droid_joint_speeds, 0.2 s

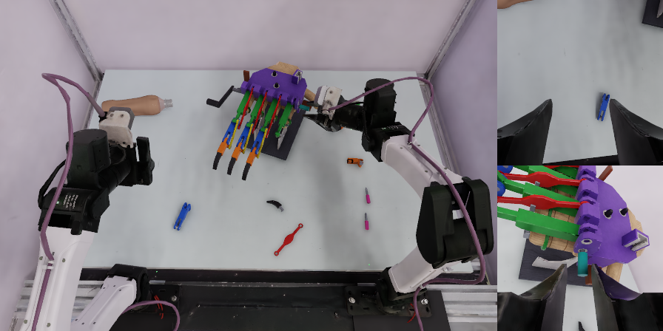R joints 10 92 63 8 -50 -47, 427 -116 221, 46 86 -23, 82 -30 50, 25. L joints -5 47 62 -49 0 0, 242 284 268, 83 -10 -55, -11 -99 1, 62. Camera -174 18 958, 51 2 -86, 2 -100 -1

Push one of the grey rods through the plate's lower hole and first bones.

[0.00, -0.01, -0.01, 0.00, -0.01, 0.00, 0.70, 0.00, 0.00, 0.00, 0.00, 0.00, 0.00, 0.27]
